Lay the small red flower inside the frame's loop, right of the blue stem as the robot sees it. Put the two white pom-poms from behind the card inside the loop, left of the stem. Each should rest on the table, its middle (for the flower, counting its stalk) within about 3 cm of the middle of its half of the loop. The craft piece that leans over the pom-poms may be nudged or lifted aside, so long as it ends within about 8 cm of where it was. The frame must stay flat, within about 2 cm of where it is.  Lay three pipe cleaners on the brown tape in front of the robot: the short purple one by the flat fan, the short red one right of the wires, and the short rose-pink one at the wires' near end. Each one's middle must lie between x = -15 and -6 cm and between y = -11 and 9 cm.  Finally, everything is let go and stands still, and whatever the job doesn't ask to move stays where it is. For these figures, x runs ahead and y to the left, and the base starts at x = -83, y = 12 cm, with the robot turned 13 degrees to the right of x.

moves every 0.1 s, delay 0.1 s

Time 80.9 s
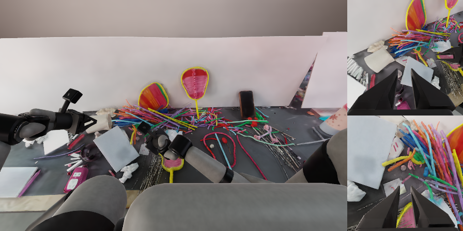C545 R464639341439563548550484585025e561606269 L415602340531569565591498458030e415578226

R484500506
R486502507
R488504507
R489502506
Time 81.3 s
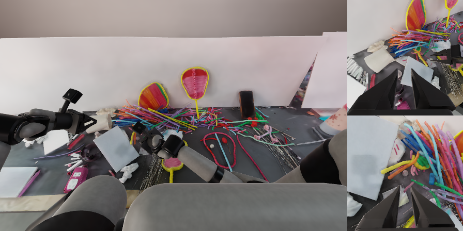C545 R458641343438563547549484585025e556606271 L415602340531569565591498458030e415578226

R491500506
R493499506
R493499505
R493500506
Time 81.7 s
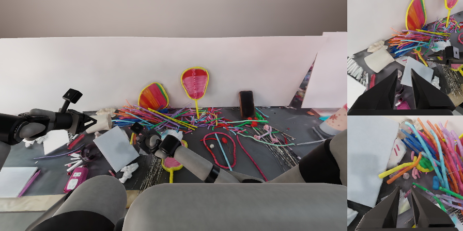C545 R456644344438563547550484585025e553605272 L415602340531569565591498458030e415578226

R493500505
R495497504
R496495503
R497495503
